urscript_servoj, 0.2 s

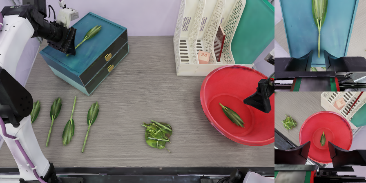R joints -33 76 72 -69 -45 -65, 268 -361 219, 56 48 -68, 64 -77 -1, 71. L joints 3 123 122 -59 19 30, 504 299 179, 48 -31 -82, -53 -85 1, 40. Camera -7 4 707, 50 2 -86, 1 -100 -2
servoj([-0.5716, 1.3203, 1.2572, -1.1975, -0.7825, -1.1330]) # right
rq_move(45) # right
servoj([0.0604, 2.1479, 2.1232, -1.0315, 0.3336, 0.5307]) # left
rq_move(137) # left

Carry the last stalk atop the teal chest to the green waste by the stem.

servoj([-0.5730, 1.3263, 1.2548, -1.1926, -0.7810, -1.1340]) # right
rq_move(43) # right
servoj([0.0613, 2.1660, 2.1435, -1.0549, 0.3364, 0.5386]) # left
